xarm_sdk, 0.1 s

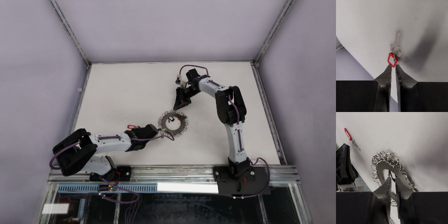R 364 -23 44, -10 73 -67, 26 -63 -73, 8. L 232 195 30, 69 7 -72, -72 -3 -69, 7. Camera -178 8 951, 49 1 -87, 0 -100 -1
right.set_servo_cartesian([364.1, -22.7, 44.2, -132.6, -7.4, 14.2])
right.set_gripper_position(74)
left.set_servo_cartesian([231.8, 195.0, 29.9, -136.0, 1.7, -86.1])
left.set_gripper_position(68)

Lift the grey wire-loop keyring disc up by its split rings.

right.set_servo_cartesian([365.4, -21.5, 26.3, -133.2, -5.7, 13.8])
right.set_gripper_position(71)
left.set_servo_cartesian([231.7, 192.7, 26.3, -137.1, 0.7, -86.1])
left.set_gripper_position(60)
